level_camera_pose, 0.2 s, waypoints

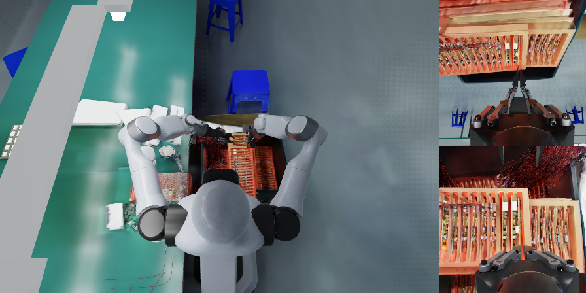R 185 1343 686, -18 98 5, 0 -5 100, 6. L 88 1225 675, 84 54 1, -1 0 100, 30. Camera 1265, 1 89 46, 100 -1 0
R546836422482598505500495600006 L522806419584554501499500600030

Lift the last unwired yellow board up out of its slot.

R546836422482598505500494600005
